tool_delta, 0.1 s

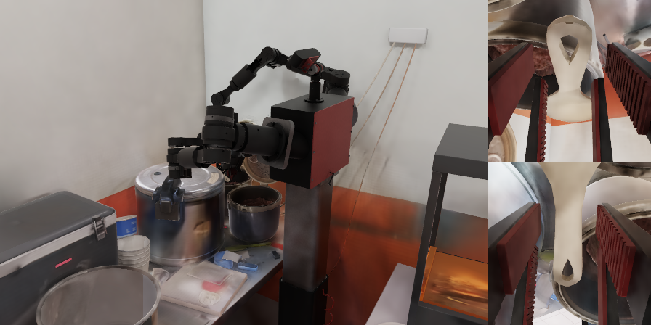R -101 779 1978, 8 98 -20, 93 0 36, 40. L -88 788 1943, -22 78 59, -93 1 -36, 53. Camera 1045, 0 34 94, 100 0 0

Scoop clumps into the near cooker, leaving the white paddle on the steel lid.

R502500499500500500460 L500500502500500500502
